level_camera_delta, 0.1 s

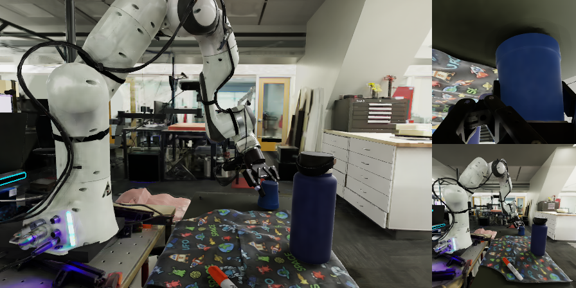R 192 266 823, 34 76 -55, 85 1 53, 65. Camera 318, 0 12 99, 100 -2 0

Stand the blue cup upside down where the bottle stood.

R507501504499498498460
